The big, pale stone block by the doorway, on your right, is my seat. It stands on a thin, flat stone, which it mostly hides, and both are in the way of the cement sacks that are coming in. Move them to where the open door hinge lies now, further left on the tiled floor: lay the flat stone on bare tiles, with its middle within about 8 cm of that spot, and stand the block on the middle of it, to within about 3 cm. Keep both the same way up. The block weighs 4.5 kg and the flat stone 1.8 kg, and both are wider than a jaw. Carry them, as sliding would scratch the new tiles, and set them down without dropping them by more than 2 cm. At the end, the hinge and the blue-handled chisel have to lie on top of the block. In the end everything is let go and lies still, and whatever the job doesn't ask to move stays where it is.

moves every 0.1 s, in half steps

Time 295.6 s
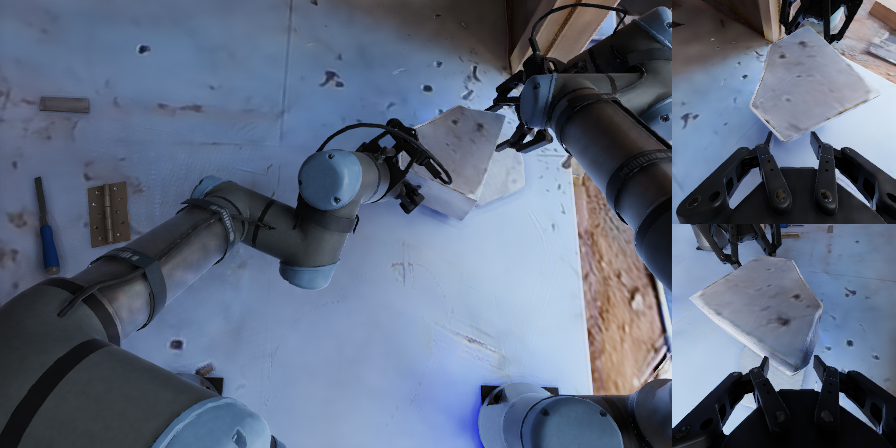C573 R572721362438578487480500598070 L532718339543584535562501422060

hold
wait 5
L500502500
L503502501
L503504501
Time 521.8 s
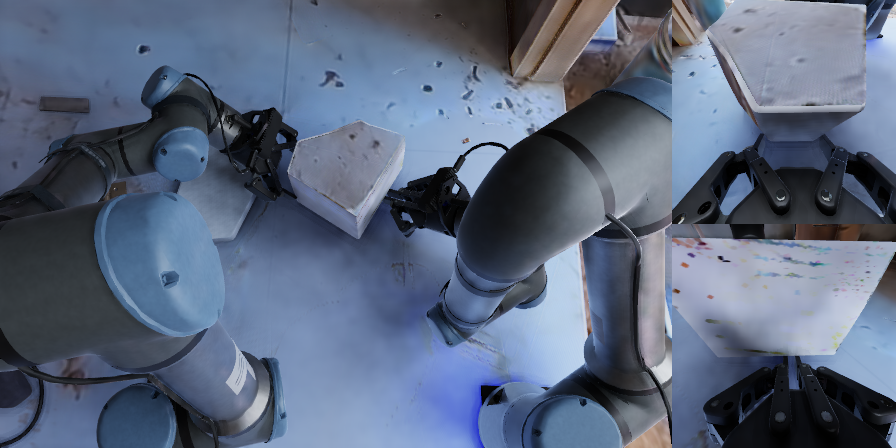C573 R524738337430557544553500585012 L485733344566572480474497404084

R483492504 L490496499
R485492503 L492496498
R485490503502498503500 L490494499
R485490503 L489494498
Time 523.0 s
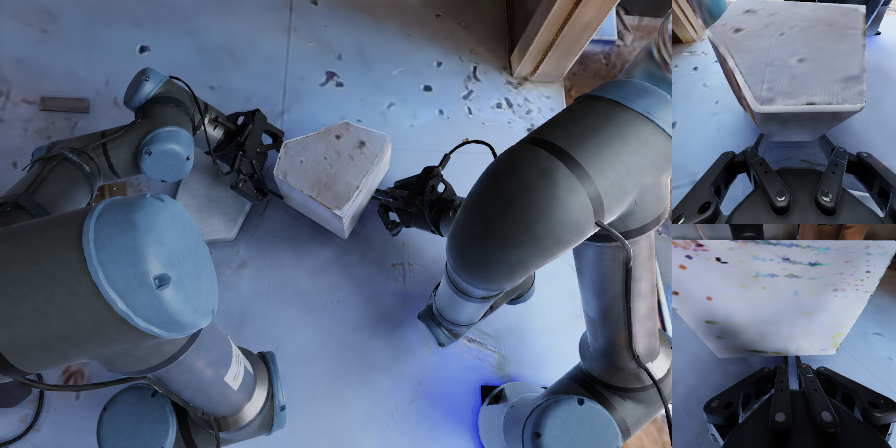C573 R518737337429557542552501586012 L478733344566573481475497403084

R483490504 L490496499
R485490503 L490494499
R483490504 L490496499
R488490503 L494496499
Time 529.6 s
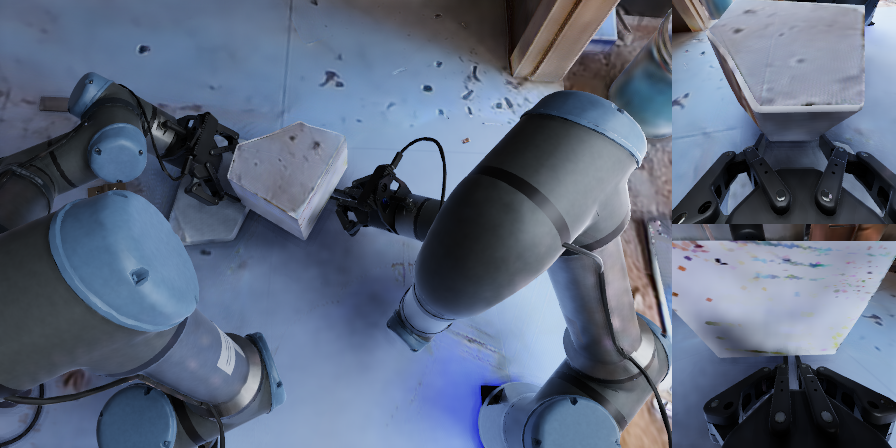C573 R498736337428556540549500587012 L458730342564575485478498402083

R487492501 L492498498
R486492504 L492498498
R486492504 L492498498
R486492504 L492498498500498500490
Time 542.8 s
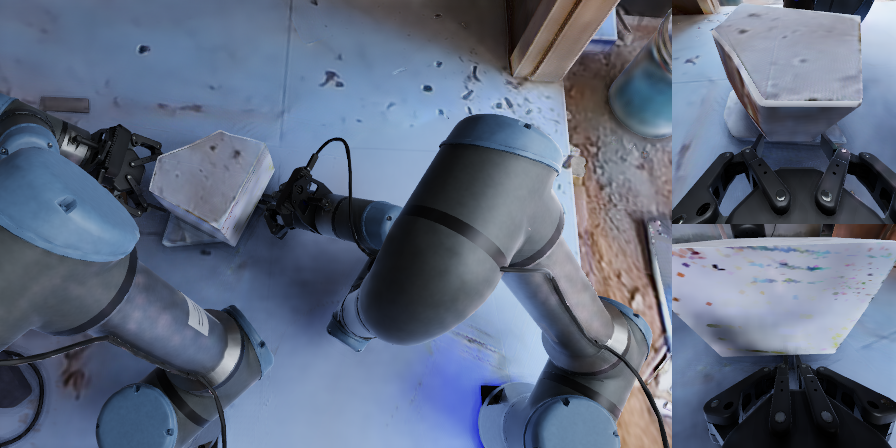C573 R463740335425557534542500591011 L423732338566575488485498401086

R499498503 L499502498500500500495
L499502498500500500493
R501500502500502500500 L497502499500500500494
R501502502
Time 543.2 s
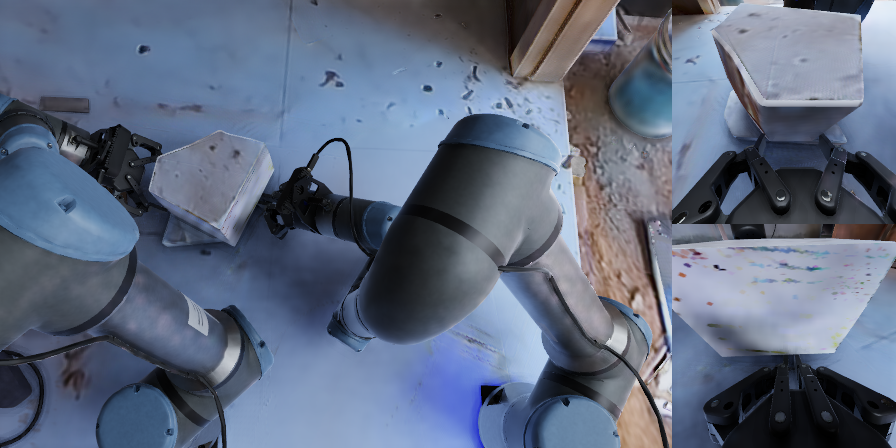C573 R463740336425557534542500591012 L423732338566575489485498401082

hold
hold
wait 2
R502500499 L499500498500500500505
R506500498 L499500498500500500505
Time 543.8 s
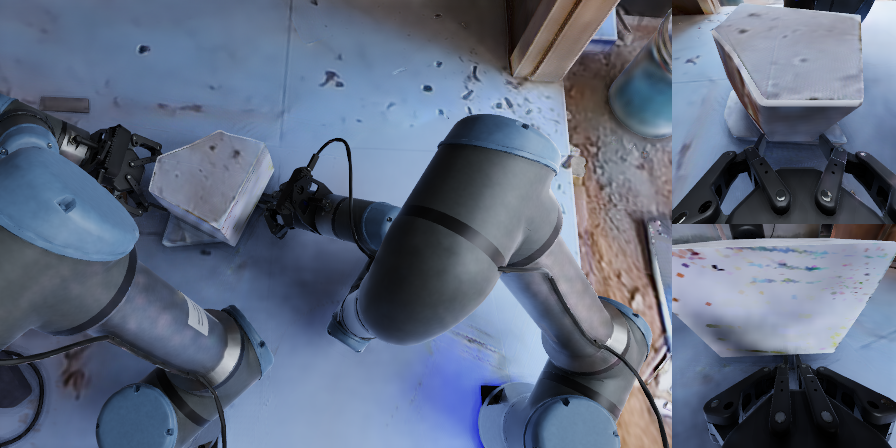C573 R463740336425557535543500590012 L423733338566575489485498401084

R513496494 L497498499500500500505
R519492493 L496496500
R524484489 L491492501
R524480489 L487490501
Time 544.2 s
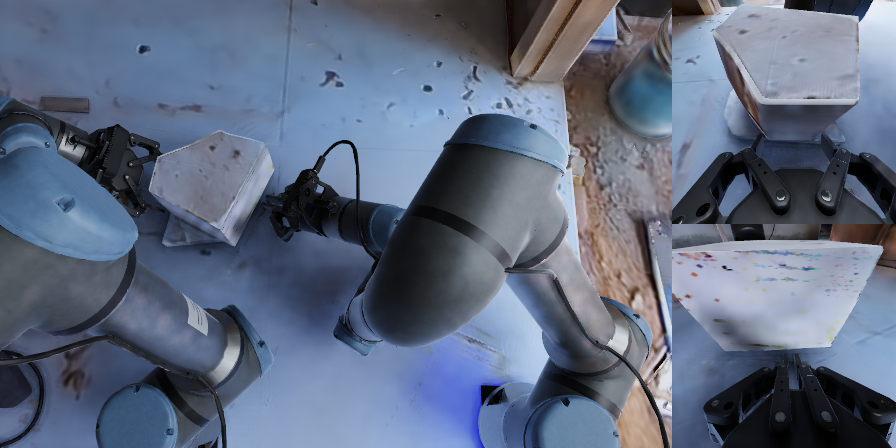C573 R466739334426557535543500590012 L422732338566574488485498401087

R524476489 L483488504
R522478490 L483490504
R534458486497500492500 L473474506
R546438480493500485500 L461460506
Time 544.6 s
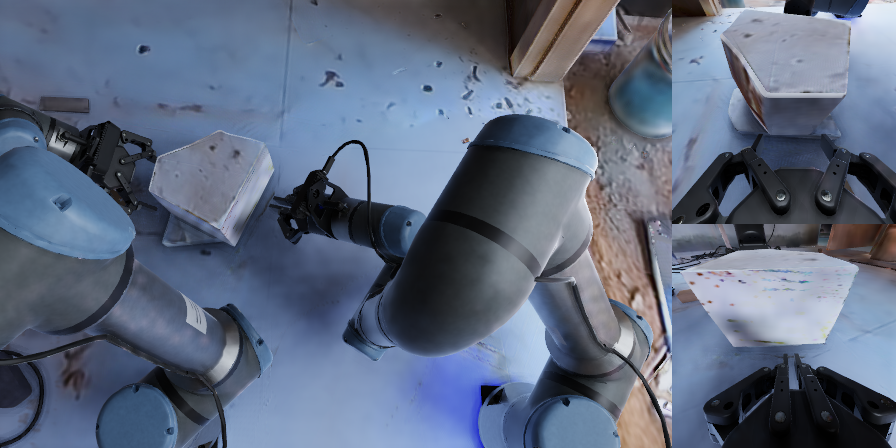C573 R470735332426558535543500590012 L419730338566574488485498401087

R556408476489500476500 L447438510501500509500
R554400477487500473500 L444430510504500517500
R546386480486498471500 L444418510503500527500
R540384481486500471500 L446412509505502530500
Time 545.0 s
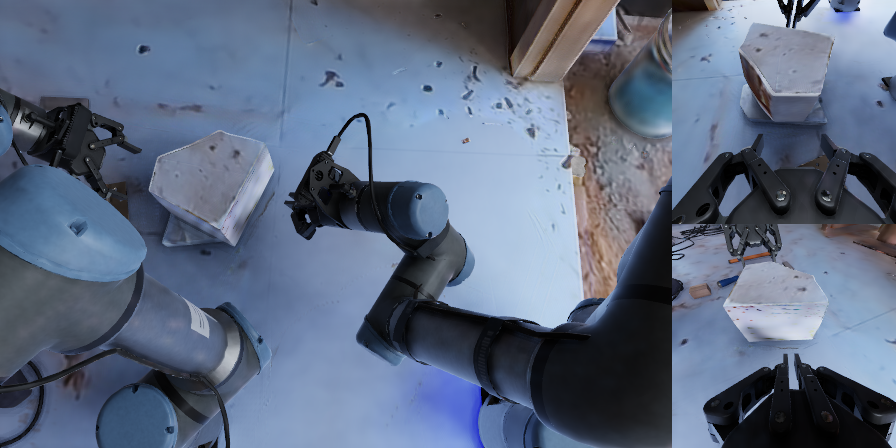C573 R481715327438573528542500591012 L408716340557581489485498401087

R532390487488500474500 L453414509504502533500
R526400488490500478500 L460420509507502533500
R513440494495500489500 L477452505504500521500
R505472497 L491478504502500511500
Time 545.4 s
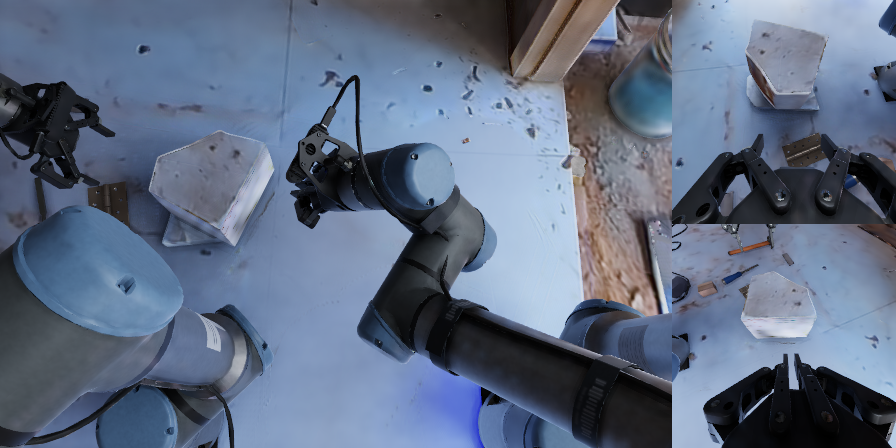C573 R485700326447581525543500590012 L402704341543590492485498401087

hold
hold
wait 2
L497502499501502502500
L494510499504508502500
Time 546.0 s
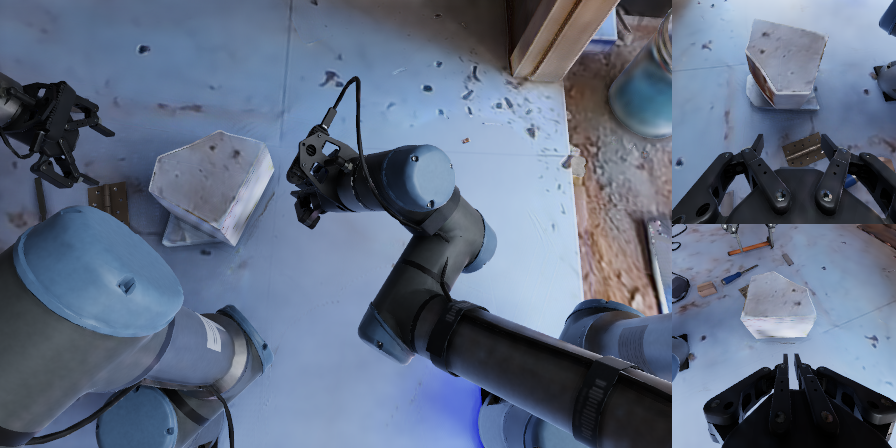C573 R485700326447581525543500590012 L402704341542590491485498401087

L488524496510518505500
L484536494515530509500
L476548489519540511500
L474552488521548515500
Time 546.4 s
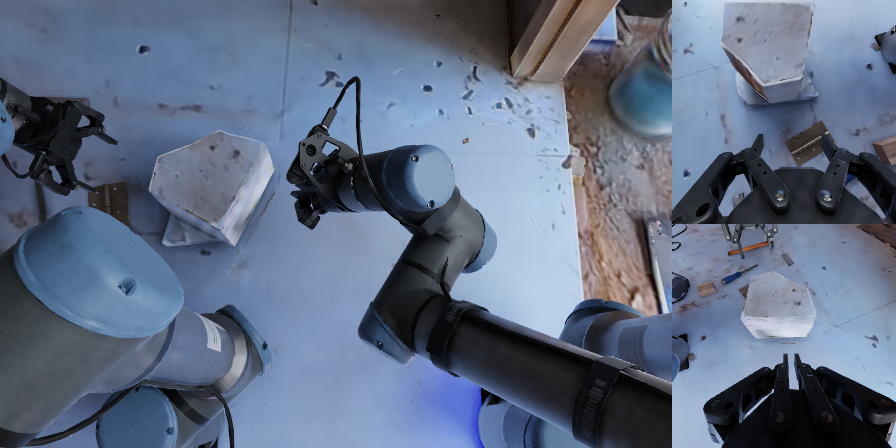C573 R485700326447581525543500590012 L399710340537593492469505405087

L471556485521552515500
L470558483522556516500
L468558480522560519500
L470558479520562520500
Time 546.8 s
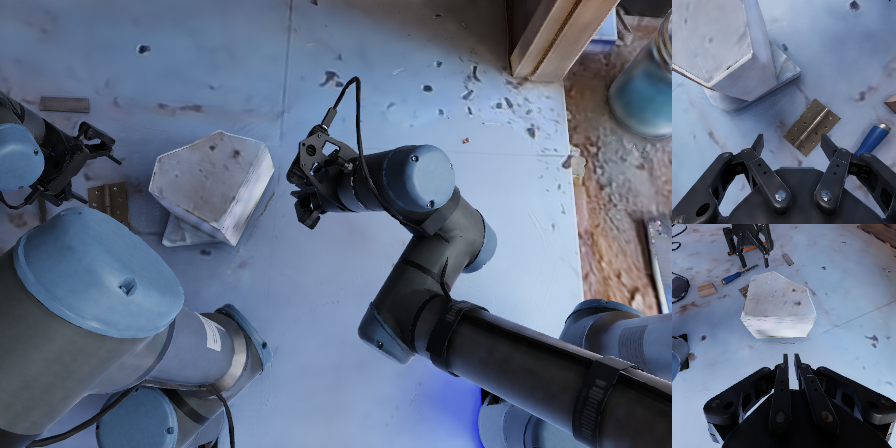C573 R485700326447581525543500590012 L393722337523597496434512426087

L470554476516562521500
L473548477513560520500
L475544476512558518500
L479538475509552518500
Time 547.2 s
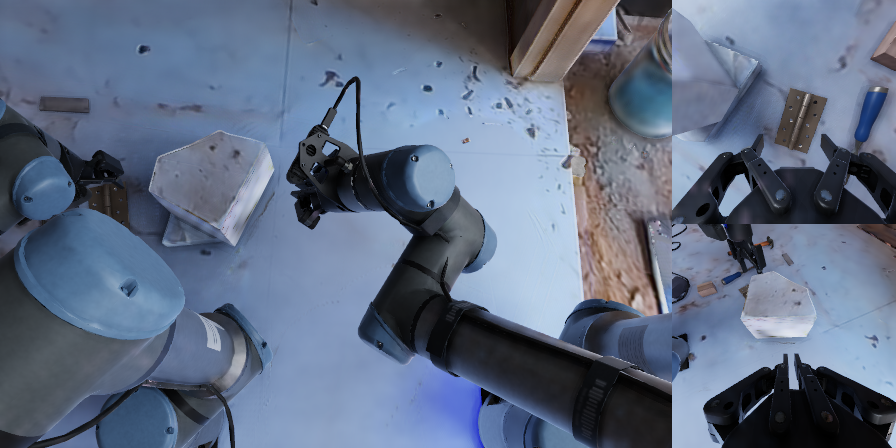C573 R485700326447581525543500590012 L389731333509600498410508457087

L483530478508546516500
L488522482504538514500
L490516485504528509500
L492510491502516506500
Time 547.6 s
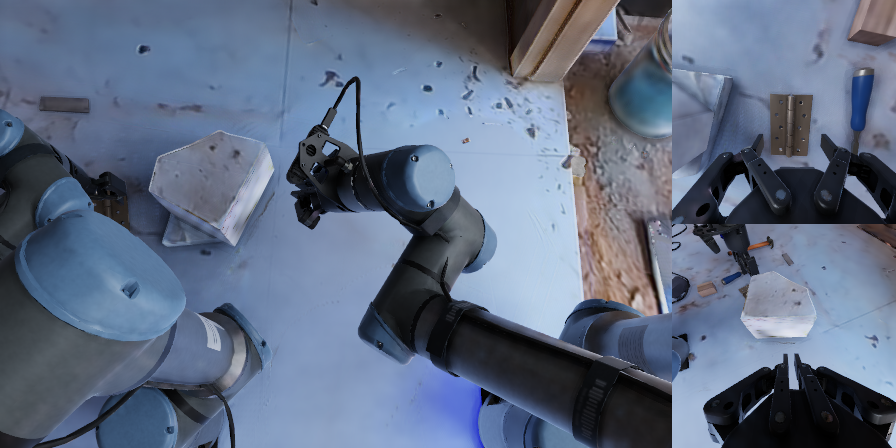C573 R485700326447581525543500590012 L387734330502600500403501477087

L497506495500508504500
hold
hold
hold
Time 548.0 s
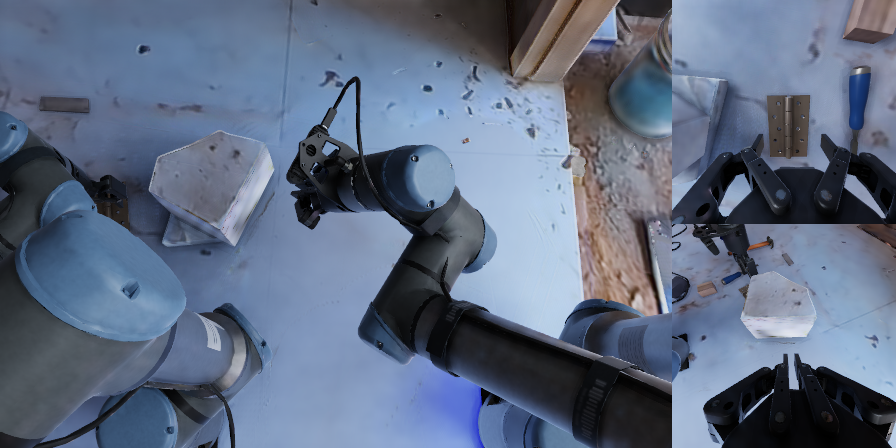C573 R485700326447581525543500590012 L386735330500600500402500480087

hold
L502502499500500500460
L502504499500500500460
L502504499502500499460
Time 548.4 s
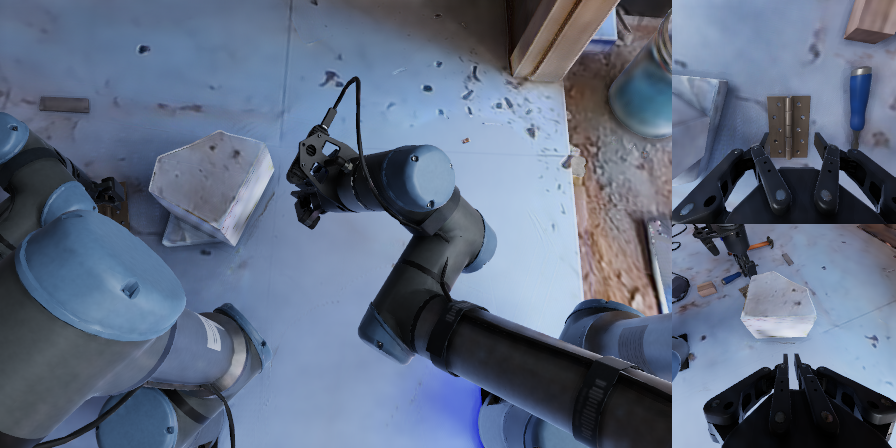C573 R485700326447581525543500590012 L386735330500600500402500480071

L503506501502500499465
L501506502500498500480
L501504502500498500490
L500504500
